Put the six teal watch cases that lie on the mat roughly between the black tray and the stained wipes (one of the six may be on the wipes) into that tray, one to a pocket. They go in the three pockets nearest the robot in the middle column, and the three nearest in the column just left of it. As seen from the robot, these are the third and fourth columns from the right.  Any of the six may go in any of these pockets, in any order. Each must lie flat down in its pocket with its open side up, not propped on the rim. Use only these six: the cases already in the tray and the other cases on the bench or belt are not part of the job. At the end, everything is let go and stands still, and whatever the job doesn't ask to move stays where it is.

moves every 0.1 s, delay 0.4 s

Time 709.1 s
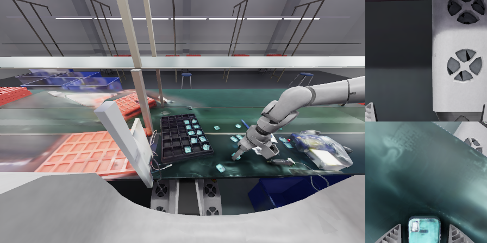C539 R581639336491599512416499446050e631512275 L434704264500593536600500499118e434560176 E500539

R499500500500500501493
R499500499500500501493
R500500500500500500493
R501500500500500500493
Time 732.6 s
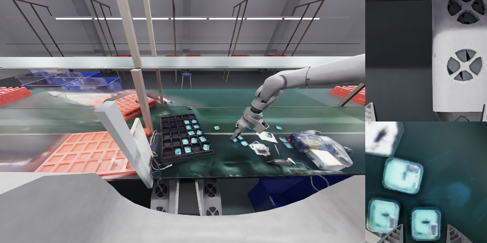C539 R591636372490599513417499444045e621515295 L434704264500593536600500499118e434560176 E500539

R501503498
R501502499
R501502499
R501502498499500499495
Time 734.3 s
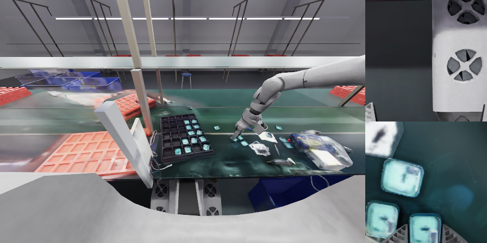C539 R591637372491599513417500444035e620516295 L434704264500593536600500499118e434560176 E500539

R460475495500504500500
R464483496500503500500
R465486496500503499500
R476490499
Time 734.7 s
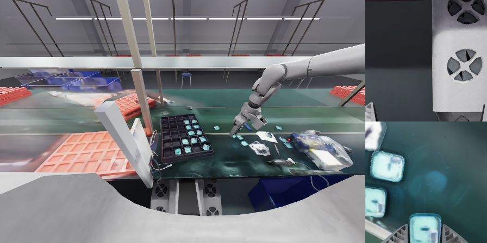C539 R583626370491599512415499448035e620511296 L434704264500593536600500499118e434560176 E500539

R475492500501501500500
R467492497501503501500
R462491496501503500500
R477495498
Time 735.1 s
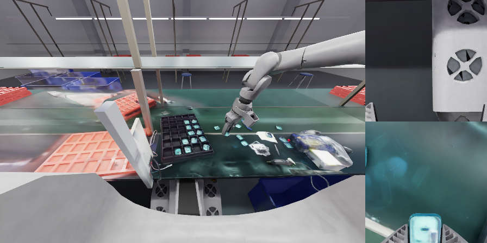C539 R569620367492599512412499452035e616507300 L434704264500593536600500499118e434560176 E500539

R477497497501502500500
R469497495500504500500
R463496495500504500500
R476497497
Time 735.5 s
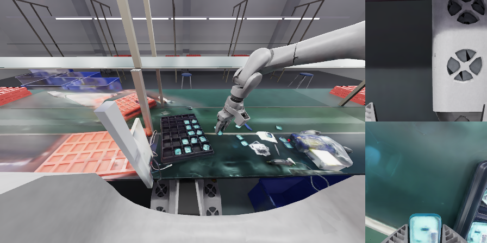C539 R557617366492599513410499456035e612505303 L434704264500593536600500499118e434560176 E500539

R476499496500502499500
R468499495500504500500
R462499494500504500500
R474499496
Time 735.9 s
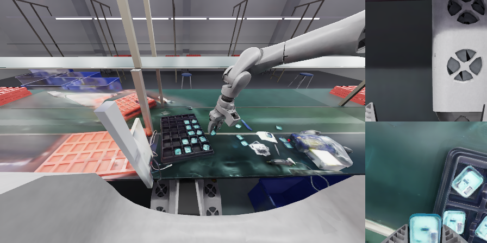C539 R546616365493599514408499460035e608502307 L434704264500593536600500499118e434560176 E500539

R474500496500502500500
R467501494500504500500
R461501494500504500500
R474501495e486506509
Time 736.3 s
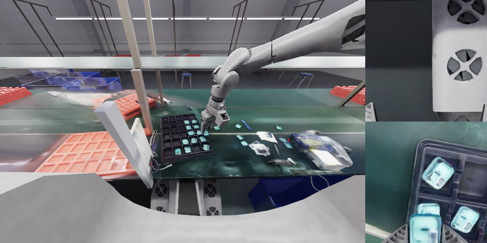C539 R535615363494599514406499465035e601500311 L434704264500593536600500499118e434560176 E500539

R474502496500502500500e485508509
R468505494500504500500
R462505493500504500500
R475503495
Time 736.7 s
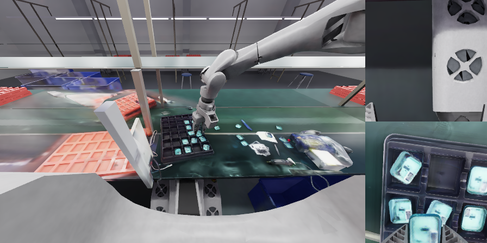C539 R523615362495599514405499470035e594500315 L434704264500593536600500499118e434560176 E500539

R475504495500502500500
R467505495500503500500
R462507493500504500500
R475506494
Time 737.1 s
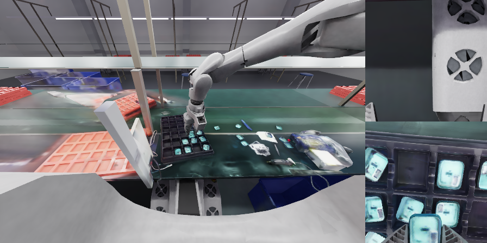C539 R512617360495599514403499474035e586502319 L434704264500593536600500499118e434560176 E500539

R480509495
R481510496500502500500
R481511495
R484509496499502501500
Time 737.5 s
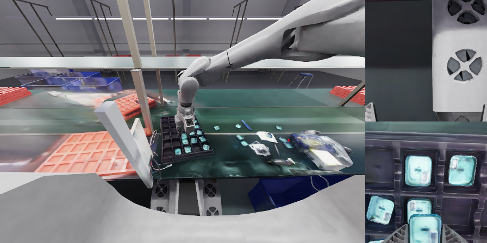C539 R501619359496599515402500478035e578504322 L434704264500593536600500499118e434560176 E500539

R487507496
R489505496
R490504496
R491503497
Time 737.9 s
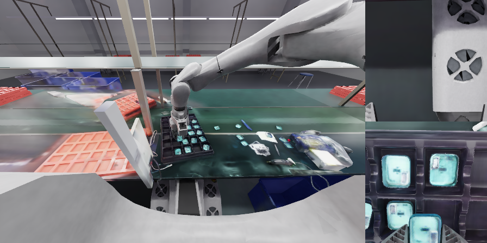C539 R494622358497599515402500480035e572507323 L434704264500593536600500499118e434560176 E500539

R494502498
R496503498
R497505498e495499500
R498506499e495500500
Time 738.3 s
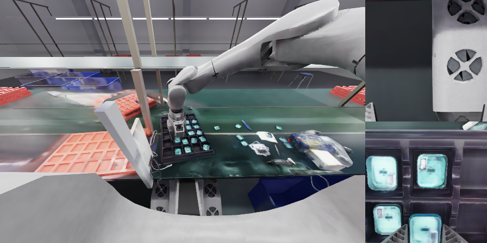C539 R491625357496599515402499481035e569509324 L434704264500593536600500499118e434560176 E500539

R500503500
hold
hold
hold
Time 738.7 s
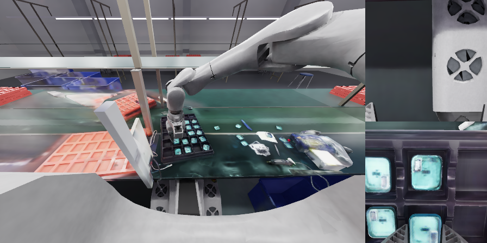C539 R490626357496599515402499481035e568510324 L434704264500593536600500499118e434560176 E500539

R500501499500501499514
R500501499500501499514
R500500499500500500509
hold
hold
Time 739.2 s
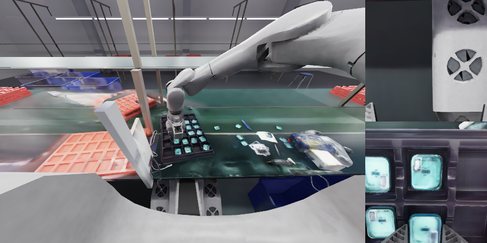C539 R489627357496599515402499481037e568510324 L434704264500593536600500499118e434560176 E500539

hold
R503494500
R506488500
R516483503
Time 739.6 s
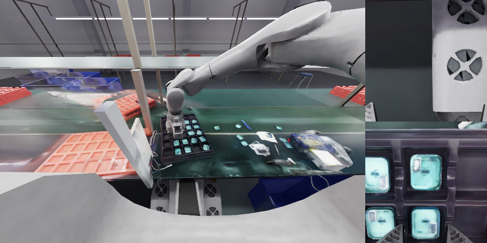C539 R489627357496599515402499482046e568510324 L434704264500593536600500499118e434560176 E500539

R524481504
R532485506500499500500
R536489507
R533490507500498500500
R533491507
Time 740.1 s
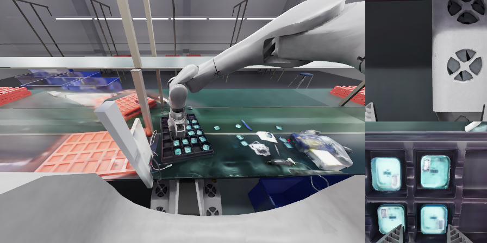C539 R494623357496599515402499481046e571507323 L434704264500593536600500499118e434560176 E500539

R535494508501498500500
R537494508501497500500
R522495504
R522496504e518503493
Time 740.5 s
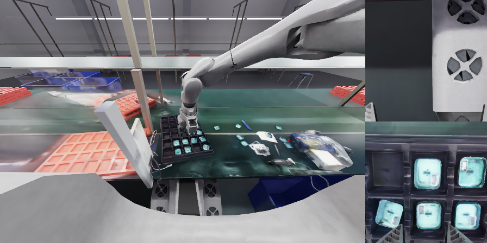C539 R507619359496599514402499480046e582503320 L434704264500593536600500499118e434560176 E500539

R530498505500498500500e523505490
R536498506500497500500
R521498503
R522498504
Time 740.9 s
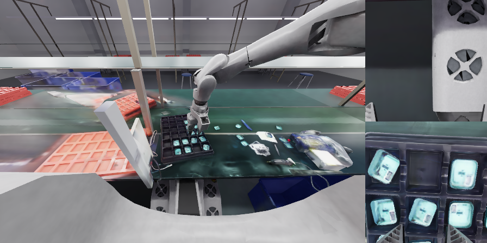C539 R519617362496599515403500477046e591501317 L434704264500593536600500499118e434560176 E500539

R530499505500498501500
R537499507500497500500
R523498505
R523499505
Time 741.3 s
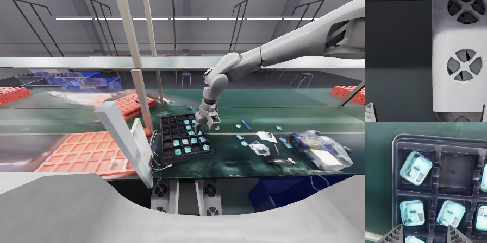C539 R530617364496599515403500475046e599502313 L434704264500593536600500499118e434560176 E500539

R531500506500498500500
R538500508
R524499505
R524500504500499500500e512508491
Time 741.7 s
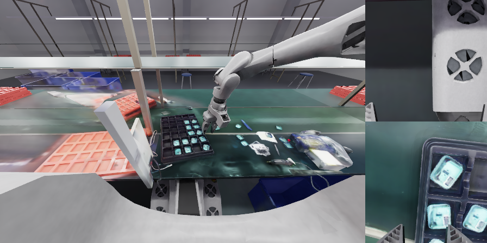C539 R540617365495599514404500472046e605503309 L434704264500593536600500499118e434560176 E500539

R531501506500497500500e514511489
R537503506
R522502503
R521501504500499501500
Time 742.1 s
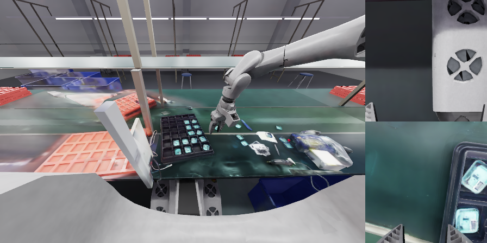C539 R552618367495599514405500470046e610504306 L434704264500593536600500499118e434560176 E500539

R529502507500497501500
R537503507
R522501503
R522502503500499500500
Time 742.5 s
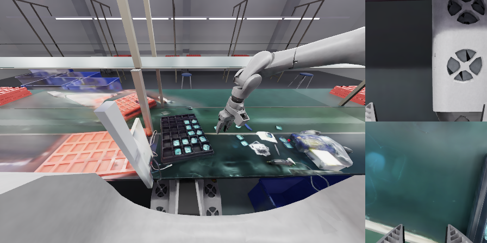C539 R563619369495599514405500467046e614508302 L434704264500593536600500499118e434560176 E500539

R529503506501497500500
R537505506
R521502503
R521503503500499500500
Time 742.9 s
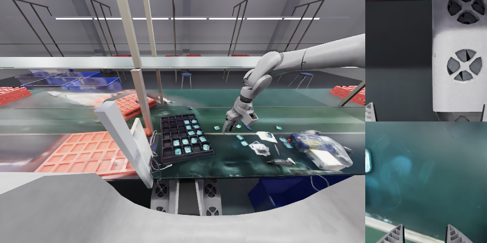C539 R574620371494599514406499465046e617510299 L434704264500593536600500499118e434560176 E500539

R529505506
R533507505499499500500e503498496
R522505503e501495498
R515503508
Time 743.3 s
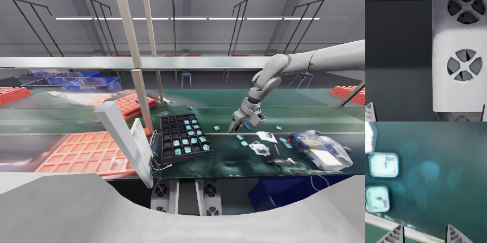C539 R585622373494599514407500462046e619512297 L434704264500593536600500499118e434560176 E500539

R514505507
R515508504501499500500
R512508503
R510506502
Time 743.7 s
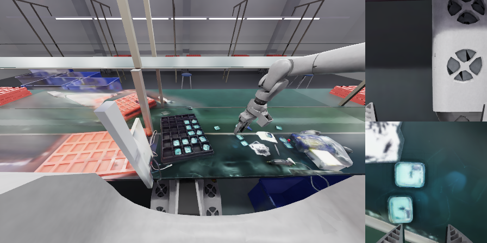C539 R595625374493599513408499461046e620512296 L434704264500593536600500499118e434560176 E500539

R509505501
R508504501
R508504502
R508504502
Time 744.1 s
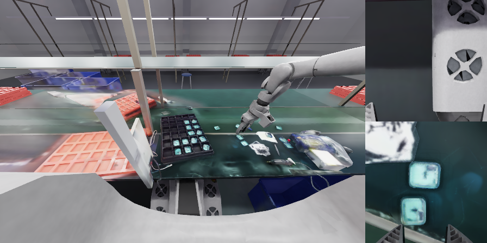C539 R600627376493599514409499460046e620513295 L434704264500593536600500499118e434560176 E500539

R507504502e499497501
R505503501e499496501
R500497505
R499497503
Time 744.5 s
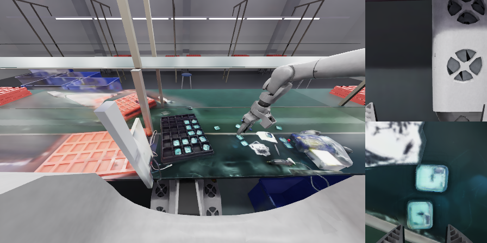C539 R602629376493599514408499460046e621514295 L434704264500593536600500499118e434560176 E500539

R499499501
hold
hold
hold
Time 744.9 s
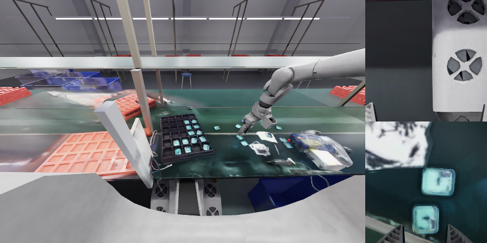C539 R604630376494599513409500460046e620513295 L434704264500593536600500499118e434560176 E500539

hold
R501507500500499500500
R501515500
R502519499
R502519498
R502514499
R502510499
R502506500
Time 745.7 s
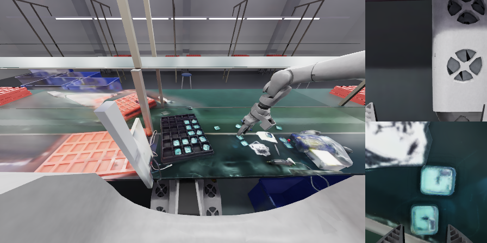C539 R603633376492599514409499459046e620514295 L434704264500593536600500499118e434560176 E500539

R502505500
R502503500
R501502500
R501501500
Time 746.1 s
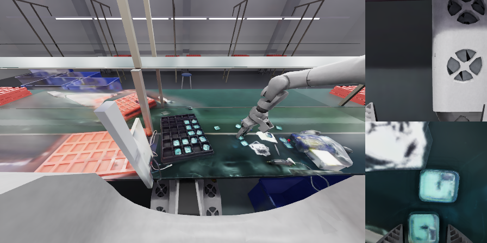C539 R603638376493599514409499459046e620517296 L434704264500593536600500499118e434560176 E500539

R502501500
R501501500500499500495
R501501500500499500495
R502501499500500499493
R501501499500500499493
R499501498500500500493
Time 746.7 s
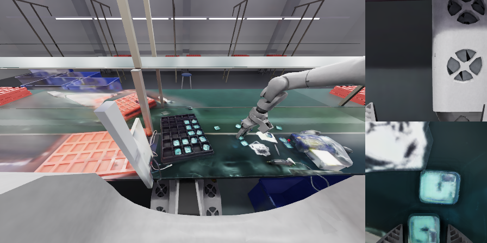C539 R604639376493599514409499459046e620517296 L434704264500593536600500499118e434560176 E500539

R498500498499500501493
R498500499499500501493
R500500499500500500495
R501500500500500499507
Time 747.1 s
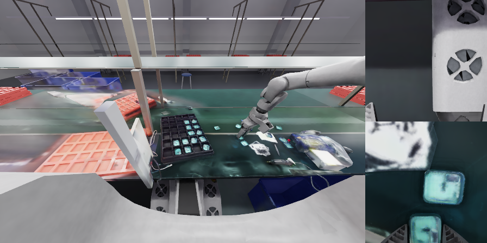C539 R605639376494599514409500459035e620517296 L434704264500593536600500499118e434560176 E500539

R500493500
R499485500
R491474501
R484467502501501501500
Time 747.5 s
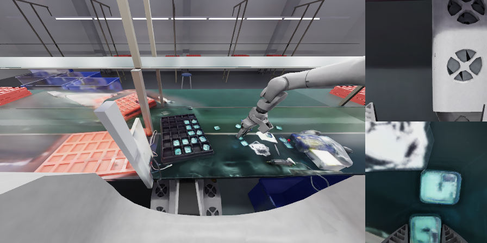C539 R604639376493599514409499459034e620517296 L434704264500593536600500499118e434560176 E500539

R470464504501502501500
R460465504501503500500
R458473503
R463481503501501500500
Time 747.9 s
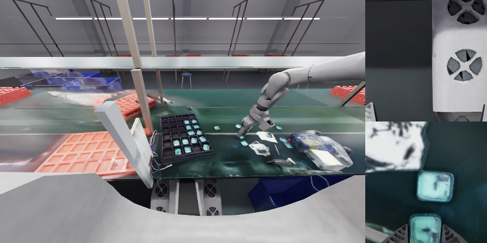C539 R602633375494599513409499459034e620514296 L434704264500593536600500499118e434560176 E500539

R464485503501502500500
R477489503
R475490505501501500500
R467490505
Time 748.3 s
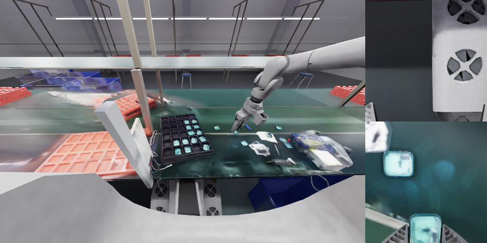C539 R587622375494599513407499463034e618509298 L434704264500593536600500499118e434560176 E500539

R461490505501502501500
R473492505
R474493505
R467494504501502500500
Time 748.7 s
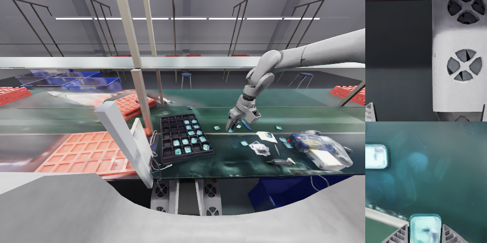C539 R577619375495599513406499465034e615507301 L434704264500593536600500499118e434560176 E500539

R461494504
R475495504502501500500
R474497503501502500500
R467497503
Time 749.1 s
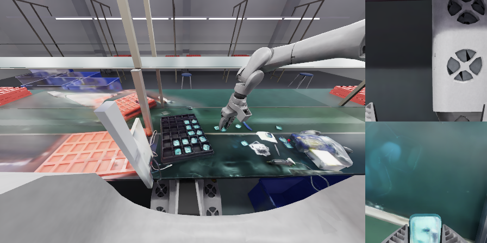C539 R565617375494599513405499468034e611505305 L434704264500593536600500499118e434560176 E500539

R462498503501502500500
R475498504
R473498503501502500500
R466499503
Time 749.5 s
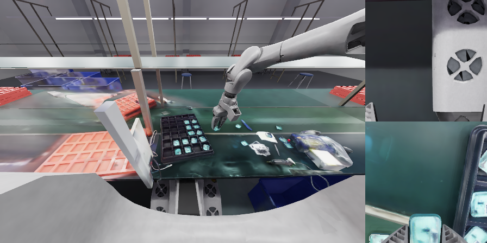C539 R553616375495599513405499470034e605503309 L434704264500593536600500499118e434560176 E500539

R460499504501502501500
R473500503
R473501503501502500500
R466501504
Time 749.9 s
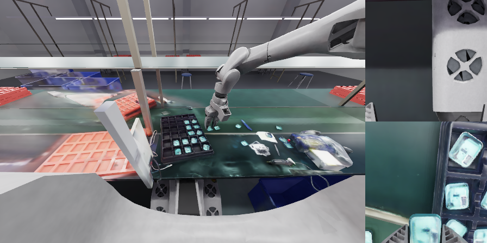C539 R542616375496599514404500473034e599502313 L434704264500593536600500499118e434560176 E500539

R459502503501502501500
R473501503e485508507
R473503503501502500500e484511507
R468506502
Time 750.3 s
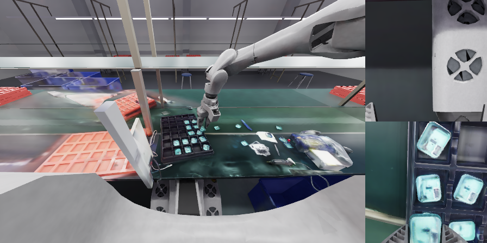C539 R531617375496599514403500476034e592502317 L434704264500593536600500499118e434560176 E500539

R461507501500502501500
R473504502
R478507502500502501500
R479509502
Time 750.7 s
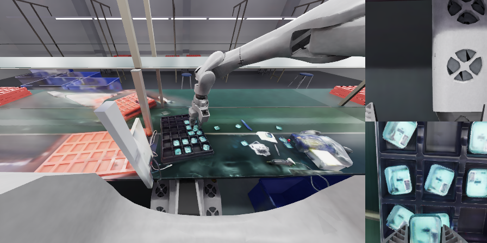C539 R519618376497599515402500478034e584505320 L434704264500593536600500499118e434560176 E500539

R479510501
R482508501
R485505502501501501500
R487503502
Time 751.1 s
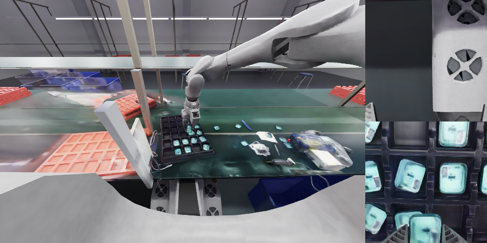C539 R509621375497599514402500480034e577509323 L434704264500593536600500499118e434560176 E500539

R489502502
R490502502
R492501502
R494502502
